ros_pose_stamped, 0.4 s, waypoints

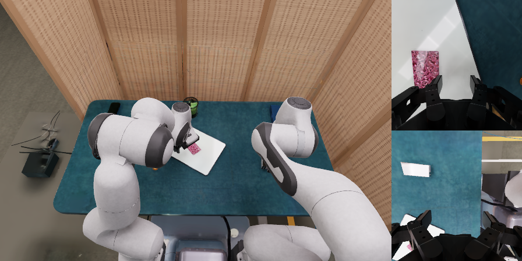R 316 -247 293, -7 1 -100, -100 -1 7, 85. L 485 122 61, -1 0 -100, -68 74 1, 48. Camera -148 37 1136, 57 2 -82, 7 -100 3
right_pose: {position: {x: 0.3158, y: -0.2469, z: 0.2926}, orientation: {x: 0.710, y: -0.703, z: -0.025, w: 0.021}}
right_gripper: {position: 0.0849}
left_pose: {position: {x: 0.4846, y: 0.1216, z: 0.0606}, orientation: {x: 0.364, y: -0.932, z: -0.003, w: 0.002}}
left_gripper: {position: 0.0477}

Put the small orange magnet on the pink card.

left_pose: {position: {x: 0.3938, y: 0.2427, z: 0.0496}, orientation: {x: 0.356, y: -0.935, z: -0.001, w: 0.004}}
left_gripper: {position: 0.0479}
